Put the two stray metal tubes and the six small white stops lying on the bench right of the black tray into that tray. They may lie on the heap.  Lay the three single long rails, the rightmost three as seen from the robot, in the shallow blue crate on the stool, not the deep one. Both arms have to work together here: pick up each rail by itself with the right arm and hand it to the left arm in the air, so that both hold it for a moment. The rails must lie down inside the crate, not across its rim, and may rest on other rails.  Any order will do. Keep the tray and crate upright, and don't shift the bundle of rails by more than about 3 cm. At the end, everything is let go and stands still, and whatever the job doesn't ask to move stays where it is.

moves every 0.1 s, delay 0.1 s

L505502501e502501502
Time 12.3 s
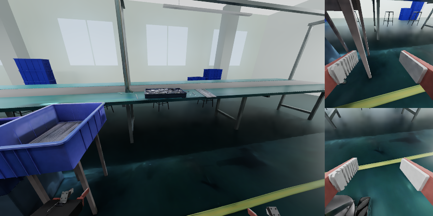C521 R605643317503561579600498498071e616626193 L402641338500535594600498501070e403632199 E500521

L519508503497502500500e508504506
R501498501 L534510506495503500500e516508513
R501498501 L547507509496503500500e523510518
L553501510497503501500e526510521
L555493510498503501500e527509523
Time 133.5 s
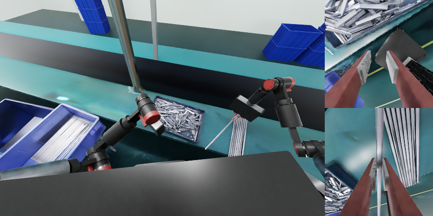C555 R610665340496600496563500422008e632614281 L489653317509599507565500424026e435616274 E494554

R413513511497501504493e447511528
R402509508497500503493e439507530
R397503505498500501493e433502529
R397497499499498500493e431497524
R398493493500497499493e430493519
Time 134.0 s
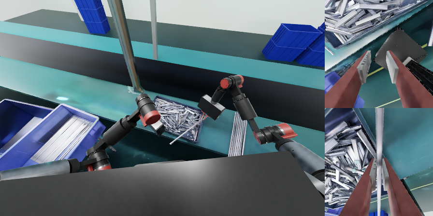C555 R558669344492599492562498422008e602617294 L489653317509599507566500424026e435616274 E494554

R406489488502497497493e433489514
R416486485503497496493e438486508
R428485484504497497493e446486503
R443485486505498498493e457487500
R460489488504499498493e468489499
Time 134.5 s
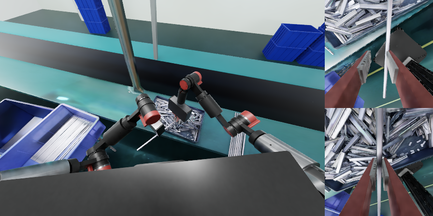C555 R517662337498600497565499424008e573612300 L489653317509599508566500425026e435616274 E494554

R477494492e481493499
R491497497e492497499
R498499500
hold
hold
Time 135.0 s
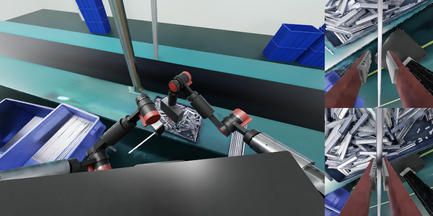C555 R511661335500600499565499424008e566609300 L489653317509599507565500424026e435616274 E494554

hold
R500486501
R499473502
R498476502
R499484501
R500492500e494499497
Re495502496
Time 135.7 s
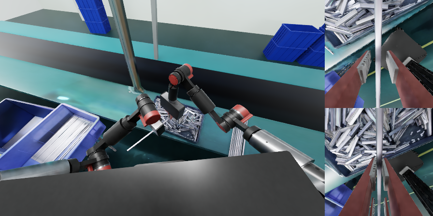C555 R511651336499600499565500424008e565606302 L489653317509599507565500424026e435616274 E494554

hold
hold
hold
L500500499501501500474
L500500500501500500474
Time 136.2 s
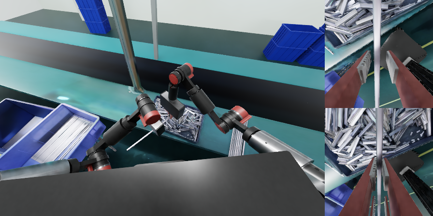C555 R511651336500600499565500424008e564606301 L489653317509599508565500424016e435616274 E494554

L500500501500500500484
L500500500500500500492
L500500499500500500492
L500500500500500500492
R500500500500500500523
R500500500500500500523
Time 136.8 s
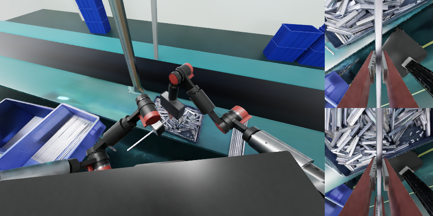C555 R511651336500600499565499424014e564606301 L489653317509599508565500424008e435616274 E494554

R500500500500499500515
hold
hold
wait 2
R505483501502498499500
R510465502503496498500
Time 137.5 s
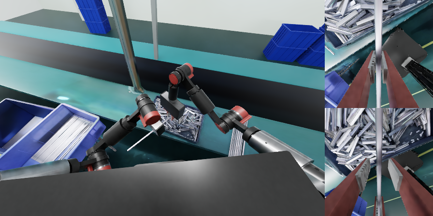C555 R512649336500600500566500425030e565605302 L489653317509599508565500424008e435616274 E494554

R520467505505492496500
R529476507506489495500
R532479507507488495500e512501504
R532480506507488494500e512502503
R532480505507489494500
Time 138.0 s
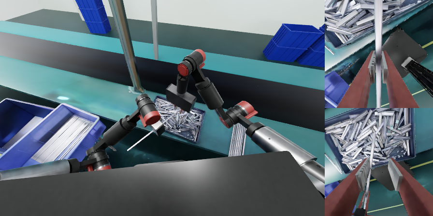C555 R526634338508599512580501440030e570602306 L489653317509599508565500424008e435616274 E494554

R531479507507489495500
R518488505504494497500
R505498501
hold
hold
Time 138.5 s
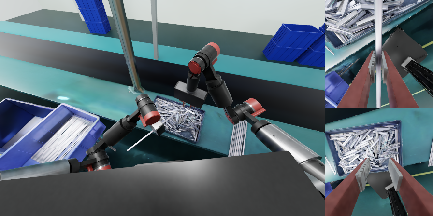C555 R534628341511597519586500448030e575601309 L489653317509599508565500424008e434616274 E494554

L498501501e499501500
L492504503499499500492e496502500
L483508507498499500492e492504500
L474511511497498500492e489505500
L465515514496497501492e485506499
L457517516495497501492e482507499
L449519516495496500492e478508498
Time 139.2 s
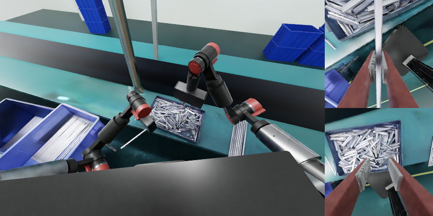C555 R534628341511597519586500448030e575601309 L473660323508600501568495427008e428619274 E494554

L440520516495494500492e475509497
L432520515496494500492e473509496
L426520513497494500492e471508495
L420519509496492499492e470507494
L416517505497492499492e470506494
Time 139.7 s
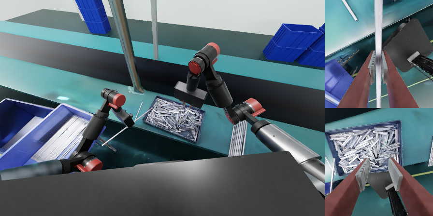C555 R534628341511597519586500448030e575601309 L436671331510599495575489435008e413623272 E494554

L413514501499492499492e470505493
L411510496500492500492e470504492
L410507491500492500492e470502492
L411504486501492500492e470501492
L413501482502491501492e471501491
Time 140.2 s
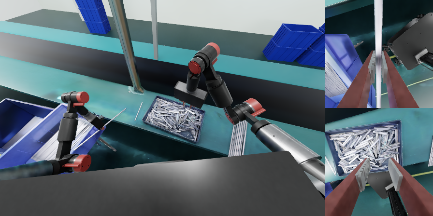C555 R534628341511597519586500448030e575601309 L388676328512599496583488446008e398625268 E494554

L417498478503491501492e473500491
L424495475504493501492e476499491
L429492473504493502492e477498491
L437491473504493502492e480498492
L445491473504494502492e482497493
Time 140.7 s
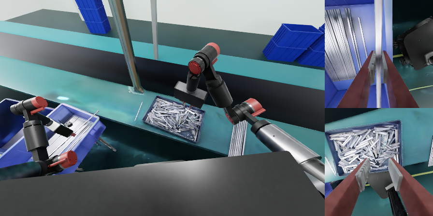C555 R534628341511597519586500448030e575601309 L348674315510599504590493457008e385625263 E494554

L453491475504495502492e485498493
L461491478504496503492e487498494
L471493482503496502492e491498495
L479494487502498501492e493498498
L488496492e496499499
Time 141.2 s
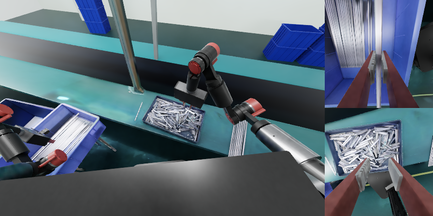C555 R534628341511597519586500448030e575601309 L329670304505599511593499463008e379624261 E494554

L496499497e499500499
hold
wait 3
L499504501e501501500
L497515504e501501499
L495529507e502502498
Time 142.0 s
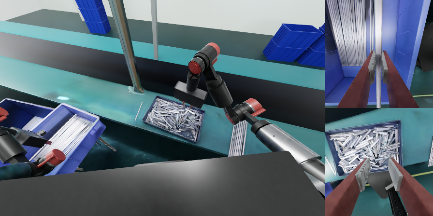C555 R534628341511597519586500448030e575601309 L327672305505599512593499464008e378624260 E494554

L493541509e502502497
L495551507e502503496
L497558505e502503495
L500562501e502503495
L503561496e502503495
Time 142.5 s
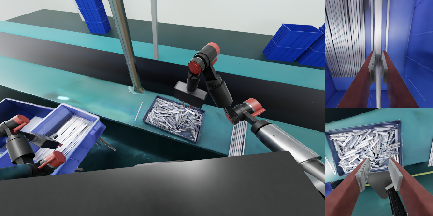C555 R534628341511597519586500448030e575601309 L324700308505599512593500464008e378625259 E494554

L505555493e502503496
L507547491e502502497
L507535491e502502497
L504521494e502502498
L502507497e502501499
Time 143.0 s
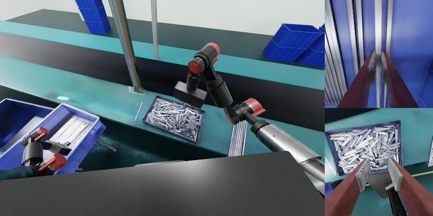C555 R534628341511597519586500448030e575601309 L328723304505599511593499463008e379626257 E494554

hold
hold
hold
hold
L500500500500499500518
L500500500500499500518
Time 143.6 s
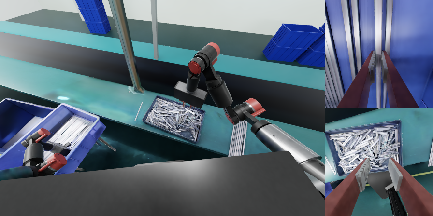C555 R534628341511597519586500448030e575601309 L328723304505599511593499464014e379626257 E494554

L500500500500500500512
hold
hold
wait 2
L500480500
L500460500
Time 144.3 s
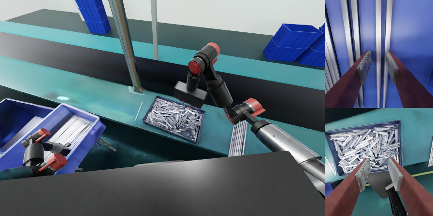C555 R534628341511597519586500448030e575601309 L328719304505599511593499464025e380626257 E494554

L502456500
L504456500500501500500
L510457501500504500500
L515459501500506500500
L522461502500509500500
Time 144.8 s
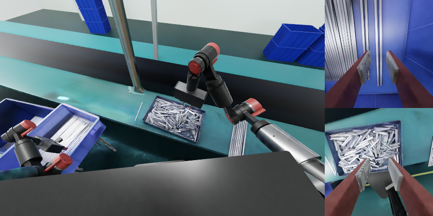C555 R534628341511597519586500448030e575601309 L331695304505599511591500460025e386628257 E494554

L528465503500511500500
L534469503500513500500
L536473503500514500500
L522486502500508500500
L506497500
